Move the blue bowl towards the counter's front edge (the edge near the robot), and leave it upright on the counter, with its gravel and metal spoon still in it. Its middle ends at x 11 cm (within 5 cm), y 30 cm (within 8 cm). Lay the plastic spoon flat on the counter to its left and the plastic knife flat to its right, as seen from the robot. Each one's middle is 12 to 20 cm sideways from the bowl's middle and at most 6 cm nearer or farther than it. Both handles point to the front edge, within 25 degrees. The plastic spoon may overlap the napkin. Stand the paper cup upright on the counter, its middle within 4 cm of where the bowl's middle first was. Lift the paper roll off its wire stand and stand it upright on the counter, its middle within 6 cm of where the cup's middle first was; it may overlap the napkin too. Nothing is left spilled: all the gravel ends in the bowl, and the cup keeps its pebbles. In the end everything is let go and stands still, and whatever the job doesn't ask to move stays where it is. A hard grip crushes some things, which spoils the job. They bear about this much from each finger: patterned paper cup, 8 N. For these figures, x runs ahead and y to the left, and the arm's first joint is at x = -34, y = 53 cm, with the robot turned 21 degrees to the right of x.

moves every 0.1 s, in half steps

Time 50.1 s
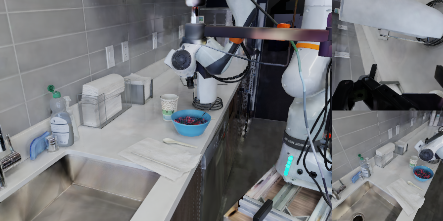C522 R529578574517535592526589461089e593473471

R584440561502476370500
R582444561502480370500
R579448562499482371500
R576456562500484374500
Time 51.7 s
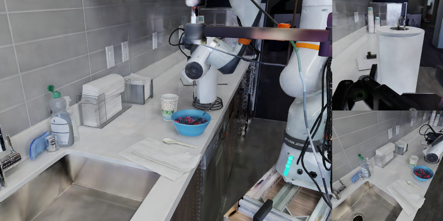C522 R548565593525506597597500475089e593474476

R504494498
R502494497
R501494496
R499494497
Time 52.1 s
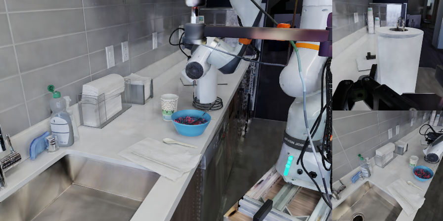C522 R549565593525505597597500475089e594473476

hold
hold
hold
R500504500
R500504500
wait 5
R503504527
R508506552
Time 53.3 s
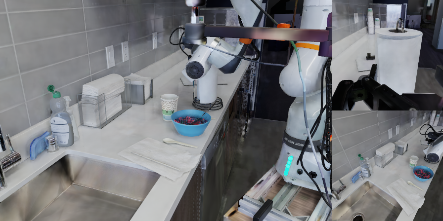C522 R549564593525505597597500475089e594473475

R513508580
R516510601
R511516600
R507518592
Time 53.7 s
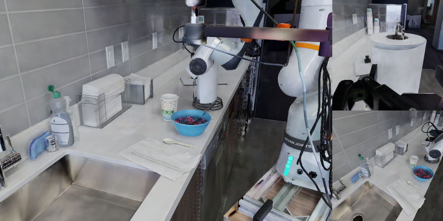C522 R553563604525505597597500475089e594474479

R499520575
R496518563
R494516554
R493514549
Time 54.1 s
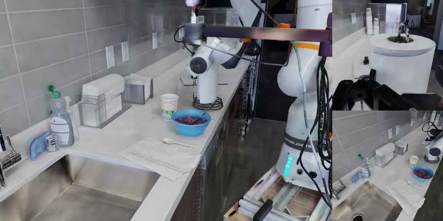C522 R555564611525505597597499475089e593476484

R495514545
R497514544
R497514537
R494514530
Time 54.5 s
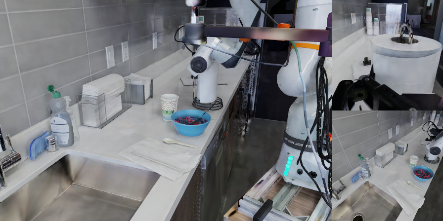C522 R555564614525505597597499475089e592477486

R491512523
R491512520
R492512519
R493512517
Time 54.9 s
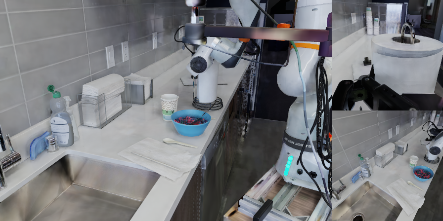C522 R555565615525506597597499475089e592477486

R493510514502498501482
R495508511502498501482
R497506505501500503485
R497506501501500503489
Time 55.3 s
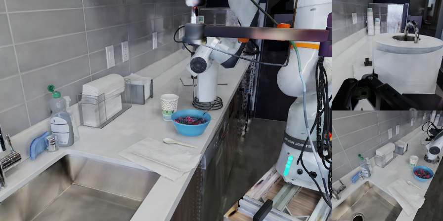C522 R555565617525505597597499475082e591478488

R498506496501500503489
R498506496501500503489
R496498488
R495492482
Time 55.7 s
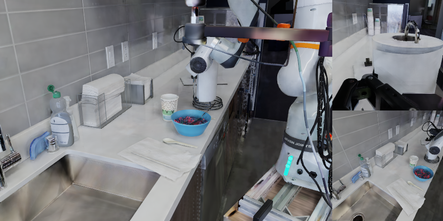C522 R554565617524505597597500476082e591478488

R496480481
R499468477
R504452481
R508436481
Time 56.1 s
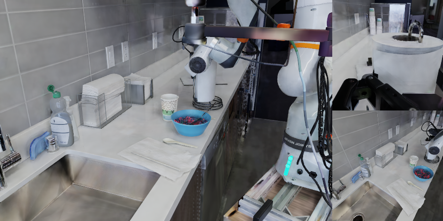C522 R552565617523505597597500477082e591478487

R510438482
R512444482
R512456482
R512466482498504496490
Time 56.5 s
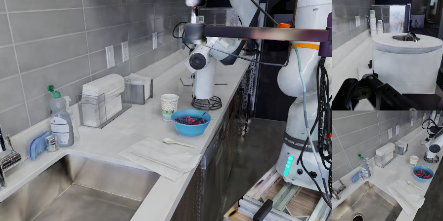C522 R552561617523505597597502477081e592476485

R512470482498504496490
R512470482498504496490
R511470484
R510478485
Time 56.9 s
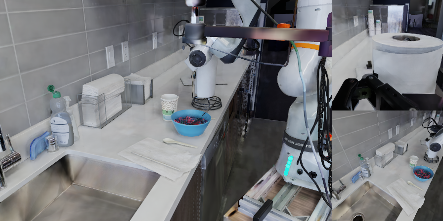C522 R553558616524506597597501476081e594476484

R505488489
R503498495
R500504500
R498506503
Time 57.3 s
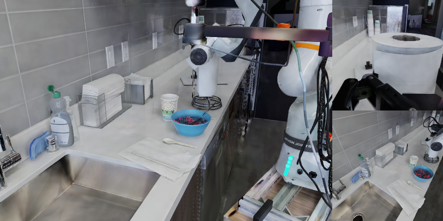C522 R554557614525506597597500475081e595475481

R498506503
R497504505
R497504505
R497504505
R498504506
R499504504
R499502504
R499502504
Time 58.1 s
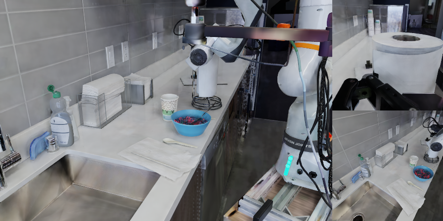C522 R554557614524506597597500476081e595475482

R499500504
R499498504
R499498504
R501496506
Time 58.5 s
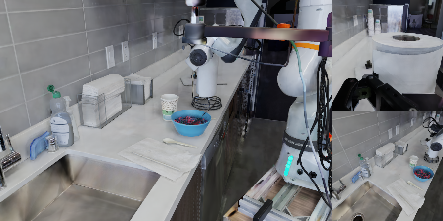C522 R554558614524506597597500476081e594475482

R501498503
hold
hold
hold
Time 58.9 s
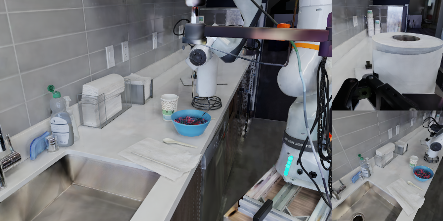C522 R554557615525506597597500475081e595475482

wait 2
R503474499
R501448498
R501400498
R502360494
R503328492
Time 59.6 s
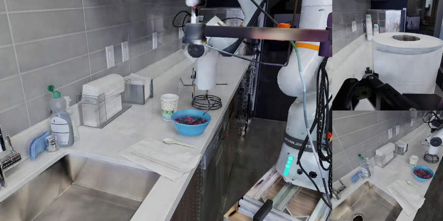C522 R553545616526504596596501474081e597474478

R505312489
R506308487497496498490
R507312486495494497490
R506318487495494497490
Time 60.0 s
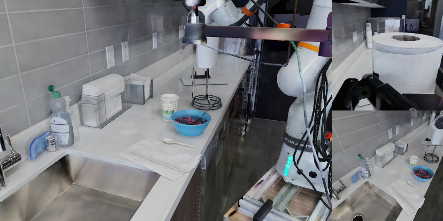C522 R553517616526504596596502473081e604471467

R507320490495494497490
R505330493497496498490
R502338497497496498490
R501370498497494498490
